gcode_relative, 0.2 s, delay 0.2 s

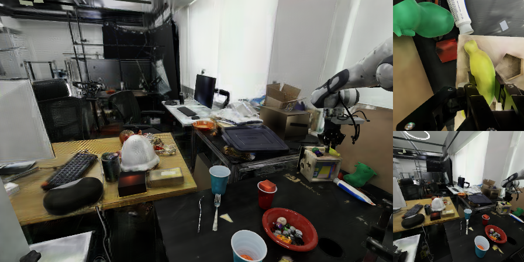R 457 -536 156, -18 15 -97, 62 79 1, 26. Camera 237 577 592, 71 -61 -35, -65 -76 1

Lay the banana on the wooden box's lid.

G91 G1 X0.0 Y0.0 Z0.0 A0.0 B0.0 C0.0 S13.6
